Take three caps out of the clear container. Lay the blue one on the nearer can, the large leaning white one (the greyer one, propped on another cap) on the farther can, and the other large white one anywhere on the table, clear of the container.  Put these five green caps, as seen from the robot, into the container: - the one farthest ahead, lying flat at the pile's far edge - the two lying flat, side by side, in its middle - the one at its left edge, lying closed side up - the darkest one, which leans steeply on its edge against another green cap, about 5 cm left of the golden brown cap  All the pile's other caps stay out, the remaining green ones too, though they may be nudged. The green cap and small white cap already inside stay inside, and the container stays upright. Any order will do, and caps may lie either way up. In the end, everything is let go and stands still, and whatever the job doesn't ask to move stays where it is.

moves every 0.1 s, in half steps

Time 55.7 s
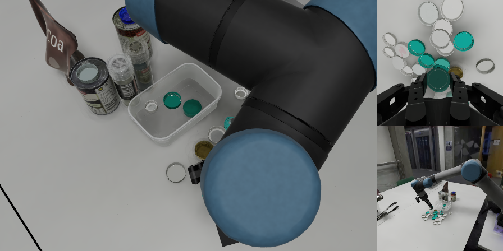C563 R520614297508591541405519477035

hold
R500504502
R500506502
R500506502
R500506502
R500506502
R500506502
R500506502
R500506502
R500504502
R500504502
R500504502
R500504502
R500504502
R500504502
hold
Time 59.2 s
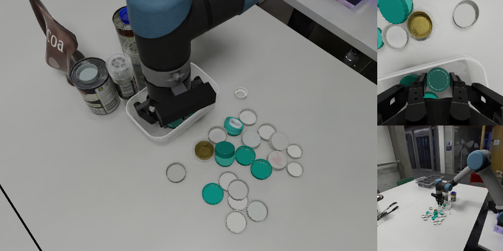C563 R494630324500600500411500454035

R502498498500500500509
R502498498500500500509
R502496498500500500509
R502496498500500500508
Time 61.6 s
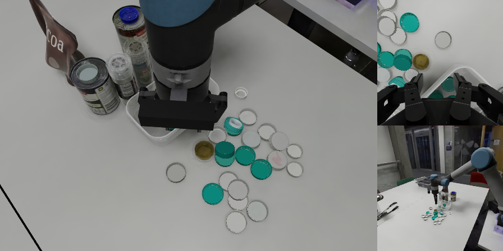C563 R501614310499600499401499513049

R564504392500622498500
R563508396500622498500
R562508398500622498500
R560510401500620498500
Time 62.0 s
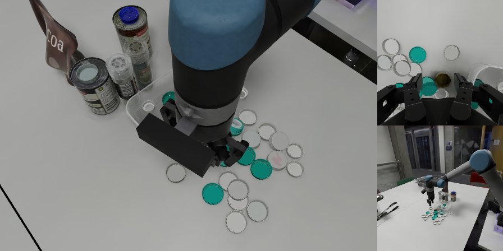C563 R508613297499600499420499560051

R552510413500608498500
R547510424502594498500
R532512450502564498500
R520512471502536498500
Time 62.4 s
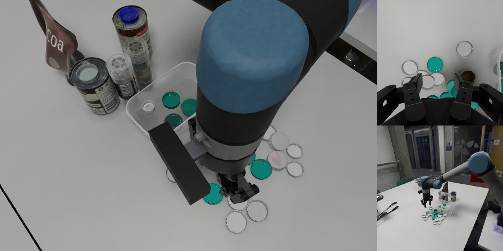C563 R513613288499600499450500586051

R512514487502518498500
R505514497502508498500
R504514499
R502514502
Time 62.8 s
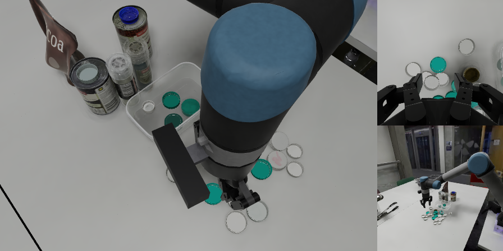C563 R514613287499600499455500589051

R502514502
R502512502
R502510502
R502506500
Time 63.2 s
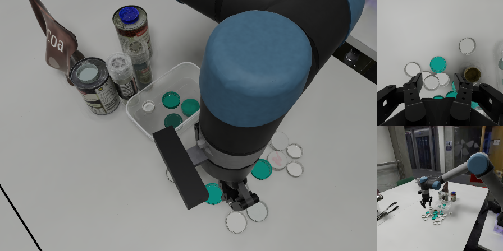C563 R514615287500600500455500589051

hold
hold
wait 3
R493532495
R484568491500498502500
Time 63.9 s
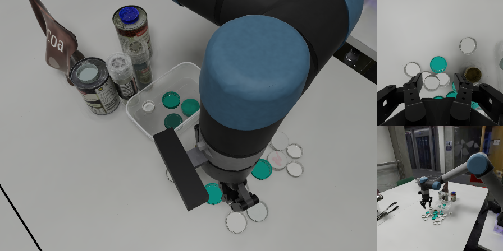C563 R514616287500600500455500589051

R486596493
R489612496
R494600499
R497584503
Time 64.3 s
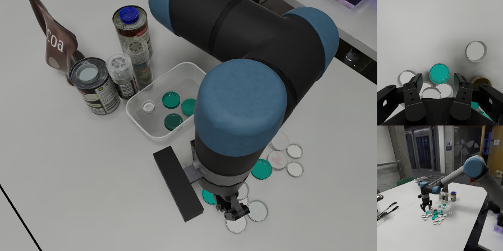C563 R513627285499600500454500589051

R499560504
R499542504
R501526506
R501516506
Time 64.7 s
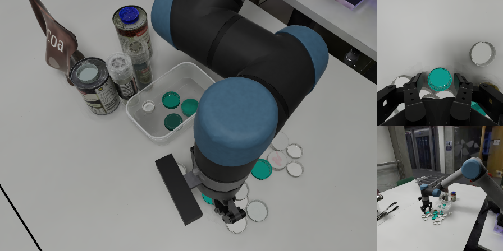C563 R513632285499600499454500589051

R501510506
R501508506
R501506506502500500460
R501504504502500500460
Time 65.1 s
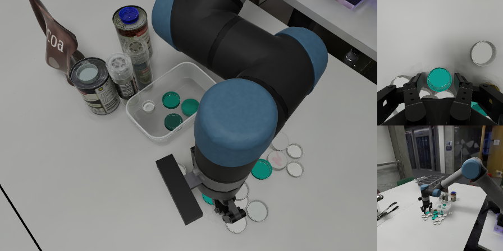C563 R513633286499600500454500589051

R501502504500500500460
hold
R500452502500500500461
R503400503500500498464
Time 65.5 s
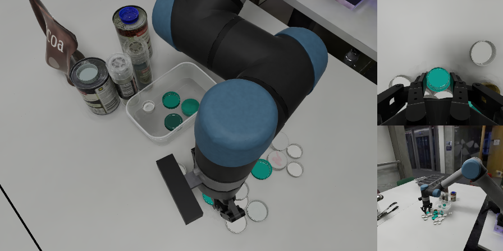C563 R513633286499600500454499589036

R503368503500500498464
R500348500498500500464
R497384497
R497426495
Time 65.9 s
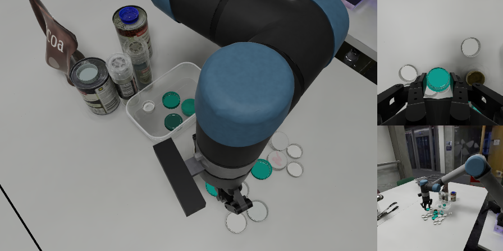C563 R514620287500600501454499589036

R496456493
R494472493
R494476493
R494476493
R494476493
R494476493
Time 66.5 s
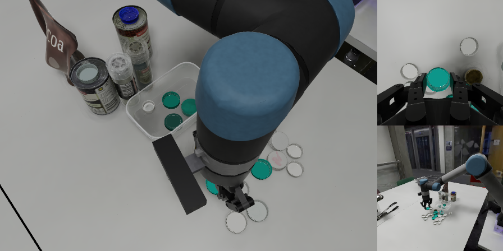C563 R514618287500600501454499589036

R494476493
R497480495
R497486497
R500494498
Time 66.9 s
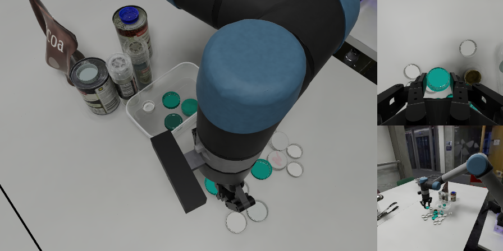C563 R513615286499600500454500589036

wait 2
R500506500
R500506500
R500506502
R500506502
R500506502
R500506502
R502506502
R502506502
R502506502
R502506502
R502506502
R502506502
R502504502
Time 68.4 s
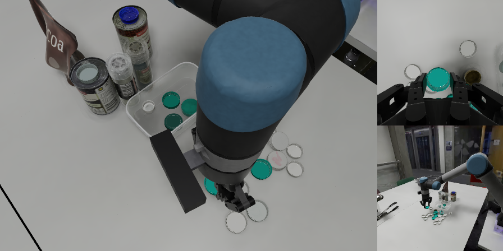C563 R513615286499600499454500589036

hold
hold
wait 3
R491496543500524500490
R484492587500548500490
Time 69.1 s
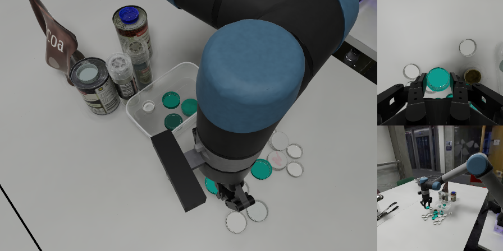C563 R513616288500600500456500590036

R475486645500578500490
R466478690500602500490
R463472715500614500490
R462470726500620500490
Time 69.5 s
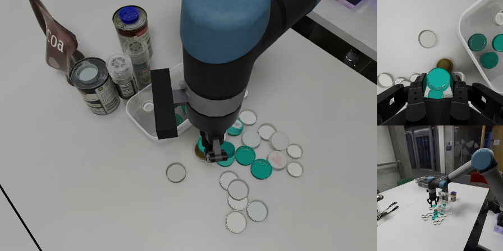C563 R510616308501600501492499600036

R464474719500618502490
R466480708498614502490
R474516653498582502490
R482550604498554502490
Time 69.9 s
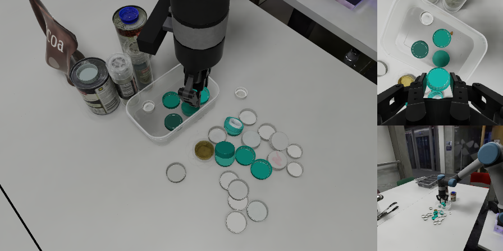C563 R506616332501600501537498593036

R489576554498526502490
R494592520498510502490
R497574505
R498552498
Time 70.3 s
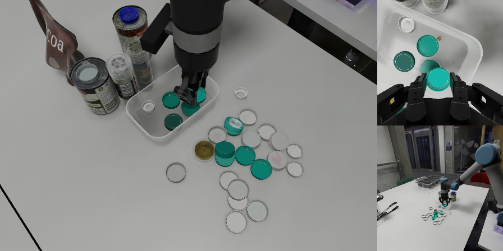C563 R506626337501600501544499590036

R498530498
R498514498
R498504498500500500514
R500500500500500500509
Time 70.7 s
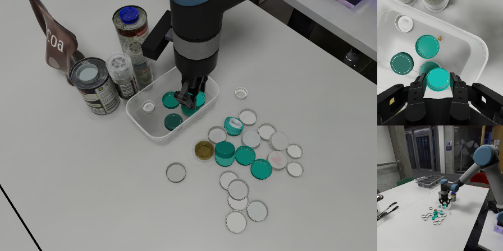C563 R506628337500600501544499590036

R500498500500500500509
R500496500500500500509
R500496500500500500509
hold
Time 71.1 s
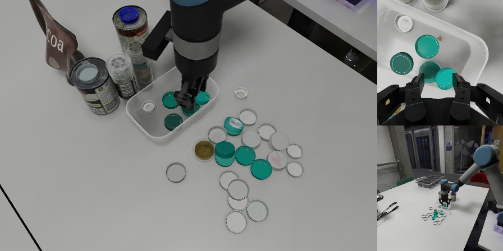C563 R506628337501600501544499590045

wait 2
R498496498
R498496498
R498496498
R498496498
R498496498
R498496498
R498496498
R498496498
hold
